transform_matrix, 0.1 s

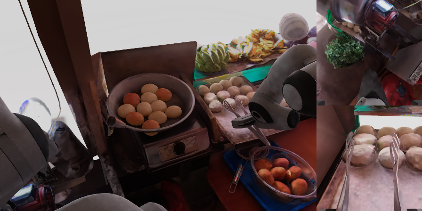R 549 -280 102, 73 19 -65, 24 -97 -1, 56. L 154 512 408, 0 -1 -100, 75 -66 0, 78. Camera -242 279 983, 72 -15 -67, -20 -98 0
right matrix: 0.634 0.241 0.735 0.549 0.149 -0.971 0.189 -0.280 0.759 -0.010 -0.651 0.102; gripper: 0.056
left matrix: 0.659 0.752 0.001 0.154 0.752 -0.659 -0.006 0.512 -0.004 0.004 -1.000 0.408; gripper: 0.078

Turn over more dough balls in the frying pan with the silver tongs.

right matrix: 0.686 0.293 0.666 0.536 0.137 -0.951 0.278 -0.266 0.714 -0.100 -0.693 0.164; gripper: 0.055
